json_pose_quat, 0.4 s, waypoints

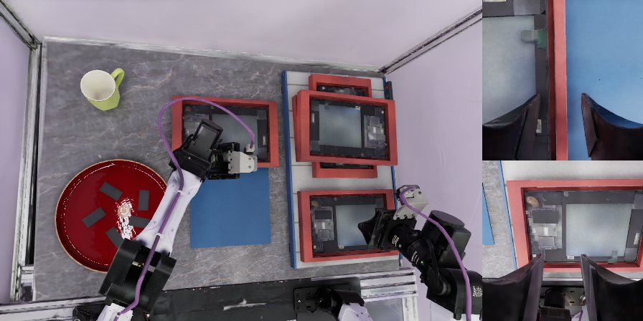R 240 -327 224, 49 1 -87, 1 -100 -1, 39. L 411 5 42, 2 -76 -65, -100 0 -3, 45. Camera 307 171 900, 13 -23 -96, -1 -97 23
{"right": {"position": [0.240, -0.327, 0.224], "rotation": [0.006, -0.967, -0.005, -0.254], "gripper": 0.039}, "left": {"position": [0.411, 0.005, 0.042], "rotation": [0.288, 0.637, -0.646, 0.305], "gripper": 0.045}}

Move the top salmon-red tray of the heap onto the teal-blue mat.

{"right": {"position": [0.241, -0.326, 0.224], "rotation": [0.006, -0.967, -0.007, -0.255], "gripper": 0.040}, "left": {"position": [0.409, 0.007, 0.034], "rotation": [0.284, 0.647, -0.643, 0.294], "gripper": 0.041}}
